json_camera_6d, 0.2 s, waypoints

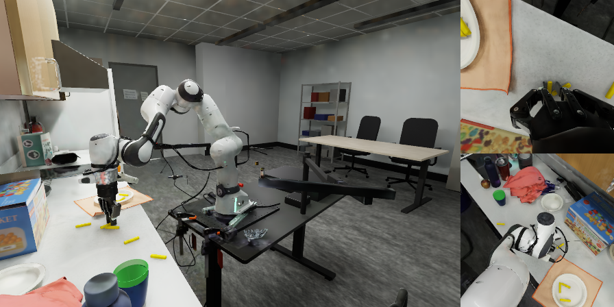R -476 271 936, 0 98 22, 80 13 -59, 29. Camera 612, 0 -98 -21
{"arm": {"position": [-0.476, 0.271, 0.936], "rotation": [0.601, -0.176, 0.779, 0.799, 0.127, -0.588], "gripper": 0.029}}

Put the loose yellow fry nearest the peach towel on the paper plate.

{"arm": {"position": [-0.479, 0.273, 0.933], "rotation": [0.600, -0.173, 0.781, 0.800, 0.124, -0.587], "gripper": 0.029}}
